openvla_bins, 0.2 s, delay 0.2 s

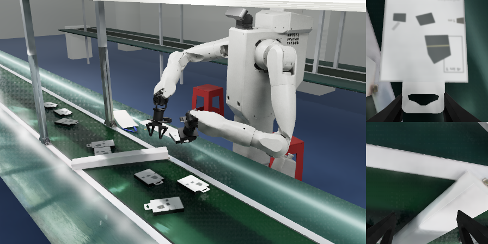R -156 78 2054, -14 98 16, 78 21 -59, 70. L 12 107 1997, -17 61 77, 95 -10 29, 43. Camera 879, 0 -94 -34

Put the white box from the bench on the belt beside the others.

118 120 137 128 128 128 201 125 136 108 127 121 125 112
